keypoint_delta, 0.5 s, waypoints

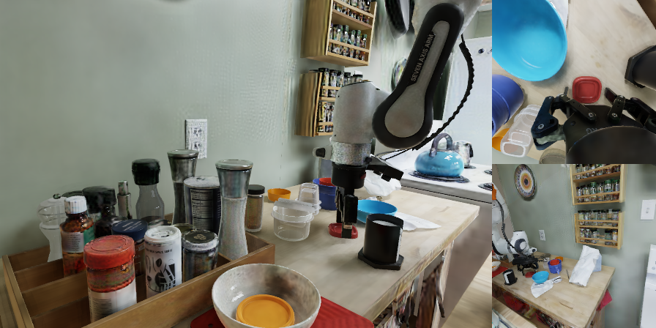R 245 286 679, 1 100 0, -17 0 -99, 88. Camera 292, 1 19 98, 100 -3 0

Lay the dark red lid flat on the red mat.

R501498500500500501501500501
